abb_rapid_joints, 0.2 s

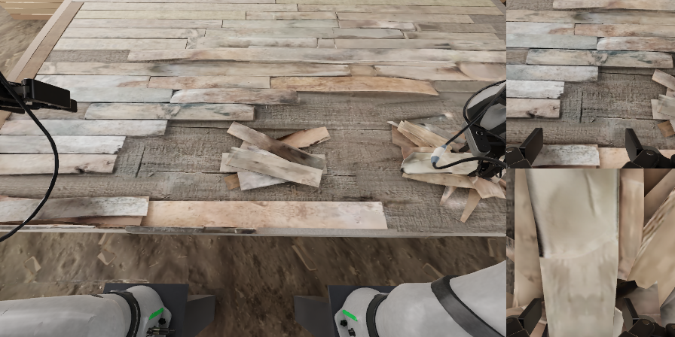R joints -18 30 -23 -118 13 149 -134, 446 -712 31, 0 -8 -100, 100 -9 0, 90. L joints 4 -64 7 -159 3 124 6, 351 365 391, 49 -1 -87, 2 -100 2, 90. Camera 72 4 706, 46 0 -89, 1 -100 0
T_ROB_R: MoveAbsJ [-18.0,30.1,-23.0,-118.3,13.0,148.5,-134.3], vmax, fine, tool0;
T_ROB_R: g_MoveTo 89.6;
T_ROB_L: MoveAbsJ [4.1,-63.5,7.4,-159.3,2.8,124.5,6.2], vmax, fine, tool0;
T_ROB_L: g_MoveTo 89.6;

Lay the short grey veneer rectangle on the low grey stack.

T_ROB_R: MoveAbsJ [-17.6,28.8,-23.5,-118.8,12.5,147.6,-133.8], vmax, fine, tool0;
T_ROB_R: g_MoveTo 89.3;
T_ROB_L: MoveAbsJ [3.8,-63.6,6.5,-160.0,2.5,125.2,5.4], vmax, fine, tool0;
